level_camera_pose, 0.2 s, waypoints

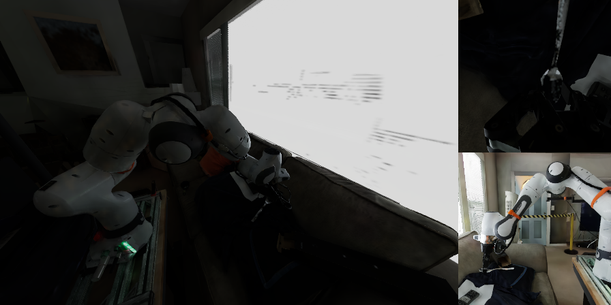R 236 607 551, 15 98 11, -75 4 66, 38. Camera 794, 0 48 88, 100 0 0
R559652388515598511425504566038

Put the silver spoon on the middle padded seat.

R548648394516598512424505565000
